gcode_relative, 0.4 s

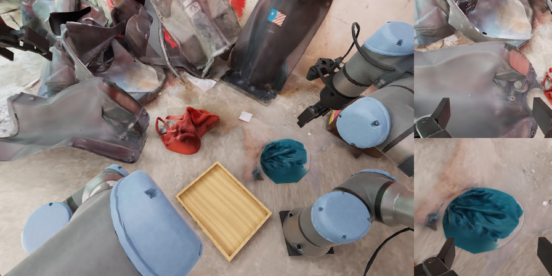R 292 -362 242, 17 4 -98, 44 -90 3, 88. L 366 405 425, 46 0 -89, -2 -100 0, 87. Camera -109 0 755, 55 -5 -83, -5 -100 2

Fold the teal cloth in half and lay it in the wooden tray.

T1 G91 G1 X-8.4 Y4.7 Z-22.0 A-0.7 B2.3 C2.3 S87.6
